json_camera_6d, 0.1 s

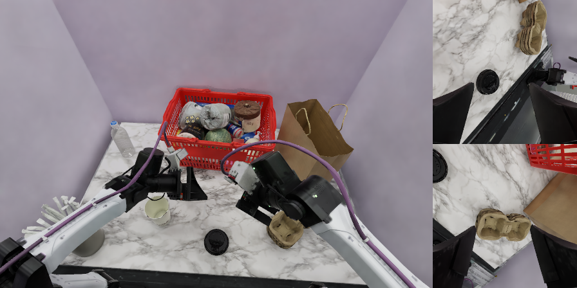R 143 157 623, -20 15 97, 49 -84 23, 86. L -65 168 700, 81 13 58, 59 -16 -79, 86. Camera 833, 1 -65 -76
{"right": {"position": [0.143, 0.157, 0.623], "rotation": [-0.847, -0.524, -0.093, 0.494, -0.839, 0.228], "gripper": 0.086}, "left": {"position": [-0.065, 0.168, 0.700], "rotation": [0.008, -0.978, 0.207, 0.592, -0.162, -0.789], "gripper": 0.086}}

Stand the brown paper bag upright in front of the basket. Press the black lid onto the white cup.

{"right": {"position": [0.167, 0.122, 0.607], "rotation": [-0.788, -0.577, -0.213, 0.560, -0.816, 0.139], "gripper": 0.086}, "left": {"position": [-0.061, 0.181, 0.696], "rotation": [0.131, -0.979, 0.156, 0.655, -0.033, -0.755], "gripper": 0.086}}
